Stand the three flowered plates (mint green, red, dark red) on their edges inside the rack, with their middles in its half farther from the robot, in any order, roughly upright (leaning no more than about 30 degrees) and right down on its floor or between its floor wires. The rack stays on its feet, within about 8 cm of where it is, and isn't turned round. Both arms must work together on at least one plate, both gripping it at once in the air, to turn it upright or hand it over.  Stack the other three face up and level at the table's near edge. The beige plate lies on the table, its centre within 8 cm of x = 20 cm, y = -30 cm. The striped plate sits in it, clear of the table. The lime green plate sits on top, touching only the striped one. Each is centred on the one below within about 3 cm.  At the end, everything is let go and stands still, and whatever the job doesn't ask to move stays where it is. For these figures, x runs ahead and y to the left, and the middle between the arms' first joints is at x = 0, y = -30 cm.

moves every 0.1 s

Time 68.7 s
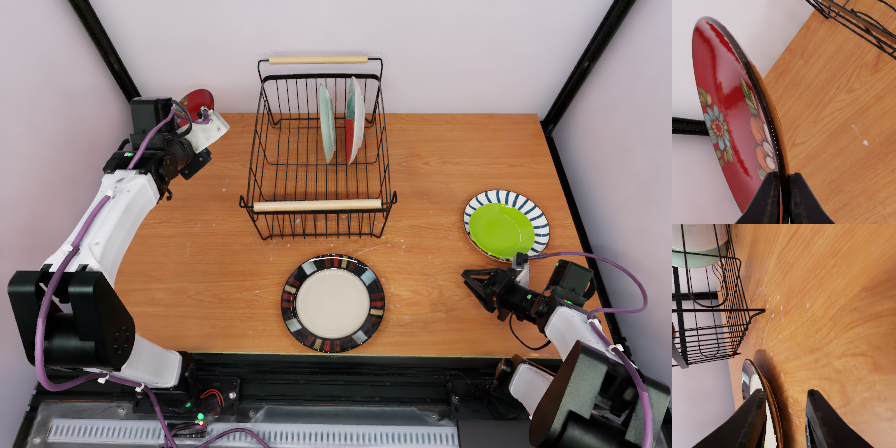C559 R564699337437544564535590472019 L423658396498561579563562454004

R524495506497513506500 L546493509492501478497
R526495506497513506500 L547492509491501478497
R527496506497513506500 L549491510491500478497
R526498505497513506500 L549491509491500478497
R526499505497513506500 L550491509491500478497
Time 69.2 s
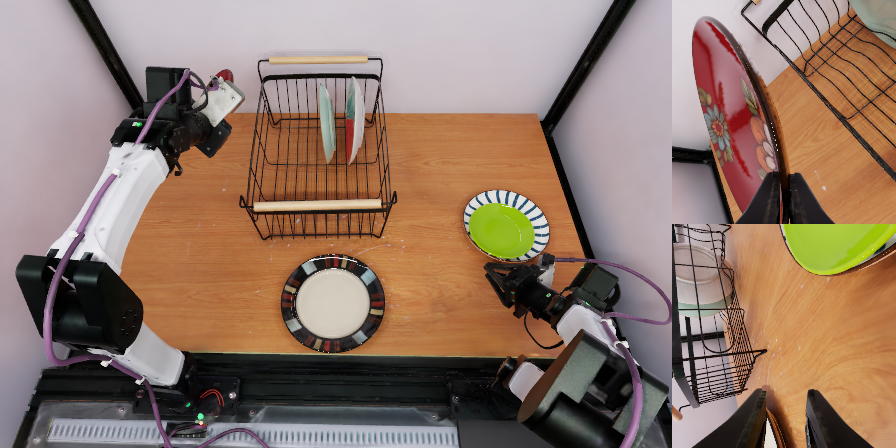C559 R575698340449544574528590466019 L438647400512562578576545452004

R518499503497509506500 L539499506491500483497
R521499505498510505500 L539500507491501482497
R524498506498511504500 L541500509491500482497
R529499506498514504500 L546496512491500480497
R535498507498516504500 L553496515491501478497
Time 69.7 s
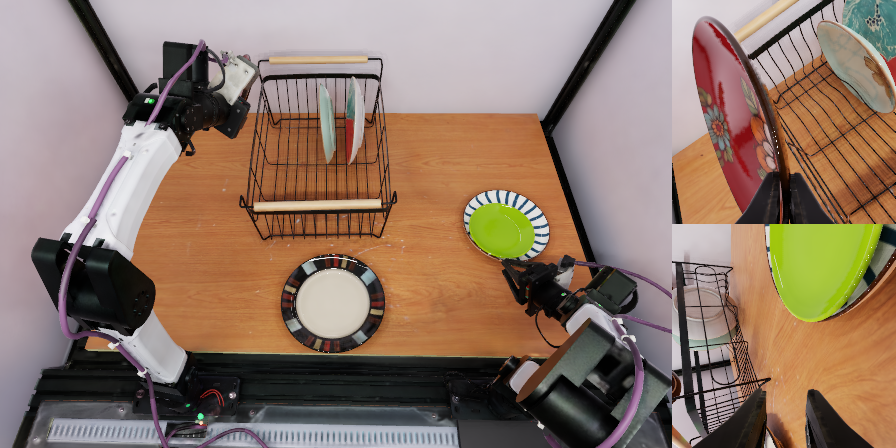C559 R585697342459544580521590462019 L450641404523561576583527452004

R539498508498517503500 L556498516491501475497
R533499507498515503500 L546504513491501479497
R532499507499514503500 L544515516488500477497
R532499506499514503500 L543523519487500475497
R531499506499514503500 L541533524486500474497
